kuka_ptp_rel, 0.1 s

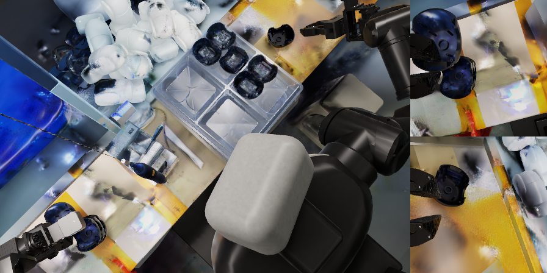R joints 34 -41 -49 -95 -45 56 29, 290 -635 90, 62 4 -79, -23 -95 -23, 27. L joints 45 95 31 -115 0 13 -70, 377 408 186, 2 -3 -100, -95 30 -2, 16. Camera 161 48 1112, 12 -13 -98, -74 -68 0

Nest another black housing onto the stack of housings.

R: PTP_REL {A1 -0.63, A2 0.24, A3 0.34, A4 0.28, A5 0.00, A6 0.23, A7 -0.37}
R: GRIP(26.3)
L: PTP_REL {A1 0.20, A2 0.32, A3 0.02, A4 0.47, A5 0.22, A6 -0.21, A7 0.14}
L: GRIP(0.0)
